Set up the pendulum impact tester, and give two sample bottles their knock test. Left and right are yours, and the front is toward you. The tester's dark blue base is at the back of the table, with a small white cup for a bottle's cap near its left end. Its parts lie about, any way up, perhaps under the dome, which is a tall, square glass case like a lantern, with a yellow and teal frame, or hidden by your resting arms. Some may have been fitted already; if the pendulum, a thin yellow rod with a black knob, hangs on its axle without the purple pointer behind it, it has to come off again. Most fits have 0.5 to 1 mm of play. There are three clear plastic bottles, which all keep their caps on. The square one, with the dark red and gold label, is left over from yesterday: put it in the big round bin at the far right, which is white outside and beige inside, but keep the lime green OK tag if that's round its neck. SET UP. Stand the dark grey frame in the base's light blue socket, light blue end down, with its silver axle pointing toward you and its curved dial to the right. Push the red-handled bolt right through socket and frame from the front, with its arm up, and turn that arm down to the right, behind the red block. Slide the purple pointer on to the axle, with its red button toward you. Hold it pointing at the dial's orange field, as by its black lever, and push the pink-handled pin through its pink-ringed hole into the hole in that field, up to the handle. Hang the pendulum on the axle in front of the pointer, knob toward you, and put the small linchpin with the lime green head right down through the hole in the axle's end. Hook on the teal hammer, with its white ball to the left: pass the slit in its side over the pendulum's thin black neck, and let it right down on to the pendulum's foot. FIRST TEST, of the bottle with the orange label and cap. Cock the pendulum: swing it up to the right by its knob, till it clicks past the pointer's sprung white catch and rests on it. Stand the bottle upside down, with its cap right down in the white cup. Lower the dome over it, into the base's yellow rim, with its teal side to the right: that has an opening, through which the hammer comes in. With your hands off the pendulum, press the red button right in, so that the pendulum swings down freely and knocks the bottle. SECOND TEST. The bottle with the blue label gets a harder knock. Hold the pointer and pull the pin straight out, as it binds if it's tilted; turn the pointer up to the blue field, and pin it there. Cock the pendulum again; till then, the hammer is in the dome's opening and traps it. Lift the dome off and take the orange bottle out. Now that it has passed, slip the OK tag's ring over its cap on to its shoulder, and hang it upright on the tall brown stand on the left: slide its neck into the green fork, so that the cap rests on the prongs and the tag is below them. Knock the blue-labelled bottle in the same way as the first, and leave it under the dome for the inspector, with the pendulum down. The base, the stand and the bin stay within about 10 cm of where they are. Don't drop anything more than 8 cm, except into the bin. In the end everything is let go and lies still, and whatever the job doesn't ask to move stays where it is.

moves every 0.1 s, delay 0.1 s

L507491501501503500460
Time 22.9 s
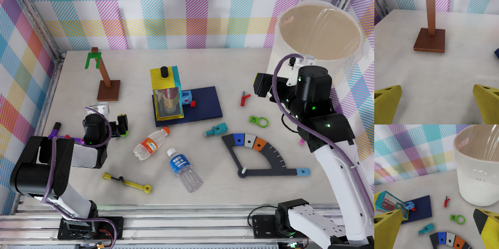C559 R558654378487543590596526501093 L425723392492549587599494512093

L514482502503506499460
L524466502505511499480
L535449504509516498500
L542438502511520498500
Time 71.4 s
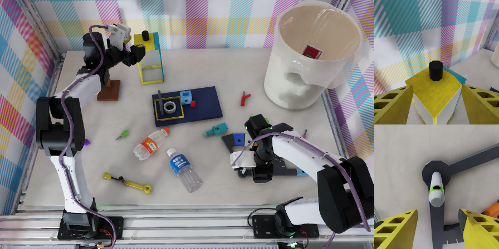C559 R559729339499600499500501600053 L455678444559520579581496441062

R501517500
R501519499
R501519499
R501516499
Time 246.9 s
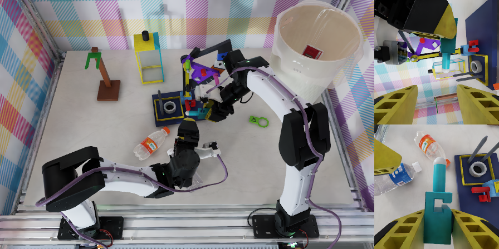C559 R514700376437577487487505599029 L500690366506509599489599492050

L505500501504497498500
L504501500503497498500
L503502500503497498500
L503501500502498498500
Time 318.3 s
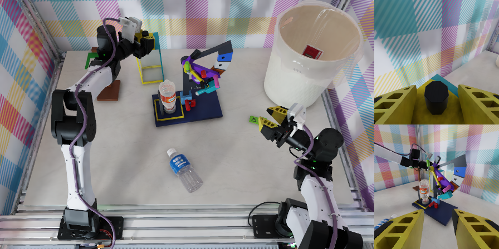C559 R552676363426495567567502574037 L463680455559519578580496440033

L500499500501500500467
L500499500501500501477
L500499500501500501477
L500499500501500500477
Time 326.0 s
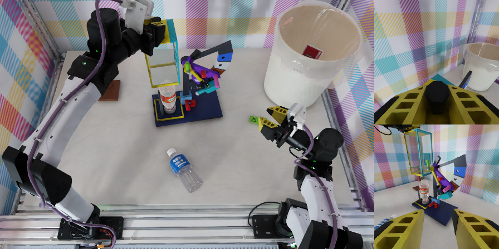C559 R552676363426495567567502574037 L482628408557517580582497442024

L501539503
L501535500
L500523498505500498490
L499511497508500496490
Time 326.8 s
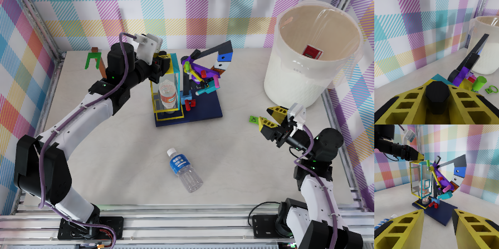C559 R552676363426495567567502574037 L483664409556528578582495443024

L499494497510500496490
L500494498509500496490
L500495499508500496490
L501500500507500497490
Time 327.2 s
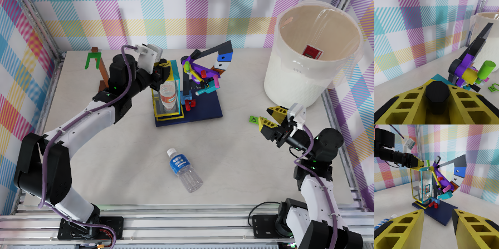C559 R552676363426495567567502574037 L482669409556525579582496443024

L501498500506500497490
L501499501505500498490
L501500502504500498490
L501504502503500498490
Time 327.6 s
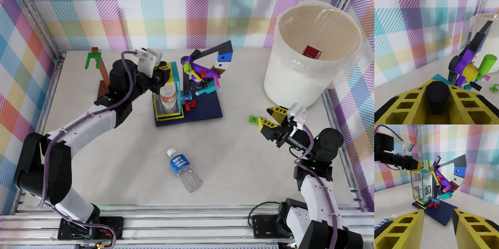C559 R552676363426495567567502574037 L482670408557522580582496443024

L501505502
L501507502
L501506502
L501505502
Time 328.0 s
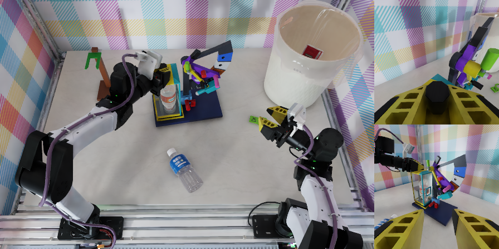C559 R552676363426495567567502574037 L482673408557522580582496443024

L501504502
L501501501
hold
hold
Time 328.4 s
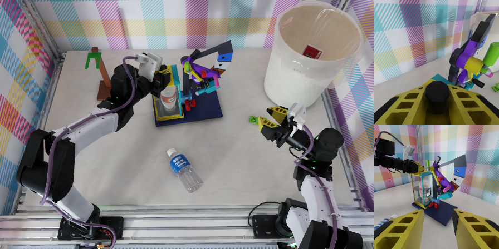C559 R552676363426495567567502574037 L482675408557521580582496443024

L501499501
hold
hold
hold
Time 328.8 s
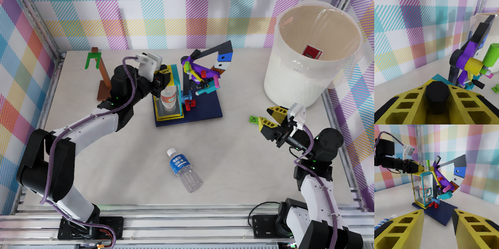C559 R552676363426495567567502574037 L482674409557520580582496443024

hold
hold
hold
hold
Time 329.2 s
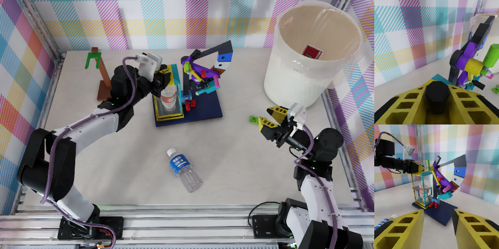C559 R552676363426495567567502574037 L482674409557519580582496443024

hold
L501503500
L501505499
L501507499
L501508499500501501490
L501505499
L501503499
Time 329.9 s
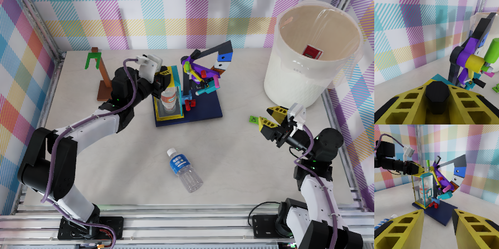C559 R552676363426495567567502574037 L483676409557519580582496443024

hold
hold
hold
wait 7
L500501500500500501540
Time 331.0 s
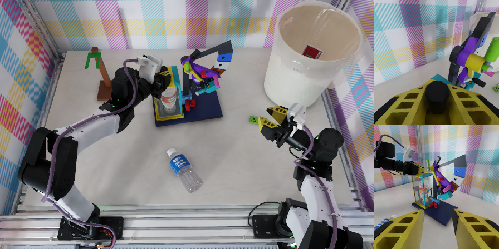C559 R552676363426495567567502574037 L483676409557519580582497442024

L500501500500500501540
L500502500499500501530
L500506499
L500507499497500501500
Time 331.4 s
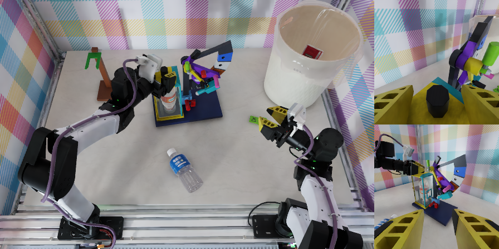C559 R552676363426495567567502574037 L483675409557517580582498442062

L500507499497500501500
L500507499497500501500
L500507499497500501500
L499507499497500501500
L499506500497500501500
L499505500
L500503500
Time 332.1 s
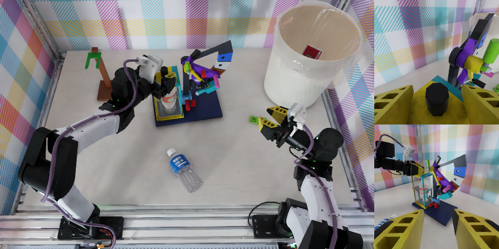C559 R552676363426495567567502574037 L483676409557519580582497442062

hold
hold
hold
hold
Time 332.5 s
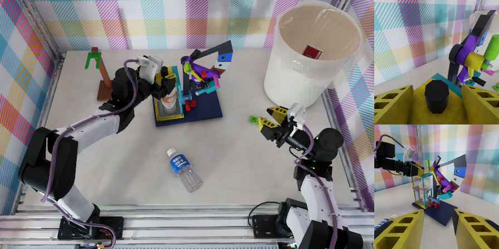C559 R552676363426495567567502574037 L483677408557520580582497442062

hold
R491502507500505500492 L496497495
R482503514500509500492 L491496489
R475506523499515501484 L487495483
R478510532499522501484 L484493478
R484512536498526500485 L485490478
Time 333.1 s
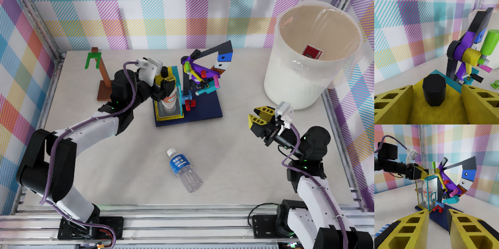C559 R540675365426493567567502574016 L482678405558521579581497441062

R487512540499529500489 L483489480
R489507541501531500492 L481489481
R488496541505531500500 L480491481
R488485542508531501500 L484492486
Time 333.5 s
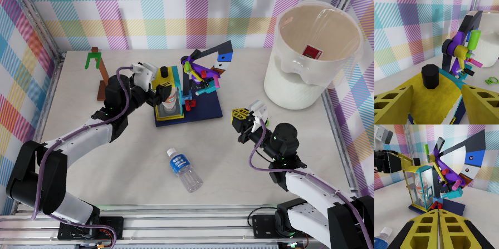C559 R529687373439505579579507561000 L479676399559520578581496441062

R488480542510531502500 L488494492
R487480539510530503500 L491497496
R487483538509530503500 L491498497
R487484536509528503500 L491498497
